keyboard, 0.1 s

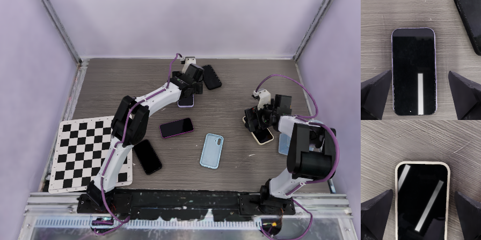R 310 929 526, -29 73 62, 91 1 41, 89. L 12 893 690, 2 64 77, 100 -1 -2, 81. Camera 956, -2 87 50, 100 2 0

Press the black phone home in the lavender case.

R> d1 r1 L> x1
